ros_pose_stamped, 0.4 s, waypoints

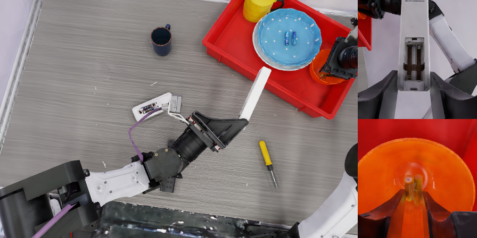R 515 -414 46, 41 -9 -91, -21 -98 0, 19. L 279 -120 207, 77 -63 14, -15 3 99, 35. Camera 145 1 756, 22 2 -98, 13 -99 0
right_pose: {position: {x: 0.5146, y: -0.4139, z: 0.0459}, orientation: {x: 0.971, y: -0.105, z: 0.214, w: 0.021}}
right_gripper: {position: 0.0188}
left_pose: {position: {x: 0.2795, y: -0.1197, z: 0.2065}, orientation: {x: 0.604, y: 0.258, z: 0.348, w: 0.668}}
left_gripper: {position: 0.0350}

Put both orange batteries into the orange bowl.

right_pose: {position: {x: 0.5230, y: -0.4169, z: 0.0419}, orientation: {x: 0.967, y: -0.102, z: 0.233, w: 0.029}}
right_gripper: {position: 0.0163}
left_pose: {position: {x: 0.2765, y: -0.1281, z: 0.2485}, orientation: {x: 0.489, y: 0.403, z: 0.261, w: 0.728}}
left_gripper: {position: 0.0227}
